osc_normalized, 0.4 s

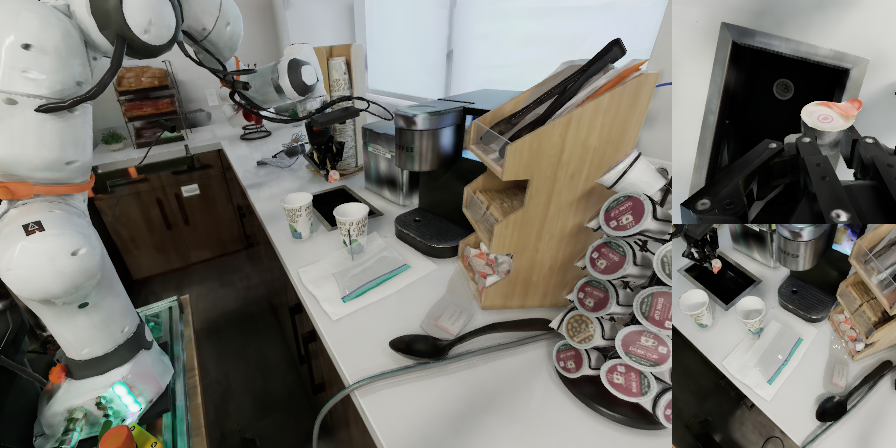R 568 289 135, 8 -18 -98, -98 -20 -5, 22. Camera 225 -552 477, 33 81 -49, 90 -42 -9

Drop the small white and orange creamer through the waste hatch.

[0.078, 0.136, -0.069, -0.024, 0.014, 0.150, 0.88]
